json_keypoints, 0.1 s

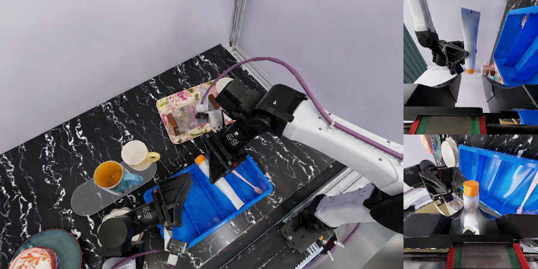R 248 -105 218, 4 67 -74, 6 -74 -66, 30. L 275 -38 208, -17 -98 6, -6 -5 -100, 56. Camera 153 2 757, 35 -24 -91, -56 -83 0
{"right": {"points": [242.6, -185.0, 307.3, 246.0, -86.3, 234.6, 249.1, -123.6, 201.4]}, "left": {"points": [295.8, 79.7, 200.0, 272.9, -40.4, 169.8, 277.4, -36.2, 245.6]}}

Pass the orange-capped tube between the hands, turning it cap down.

{"right": {"points": [242.9, -184.2, 306.8, 245.2, -94.8, 226.3, 246.3, -109.3, 212.6]}, "left": {"points": [298.7, 71.2, 204.4, 277.9, -49.3, 174.9, 281.4, -44.7, 250.2]}}
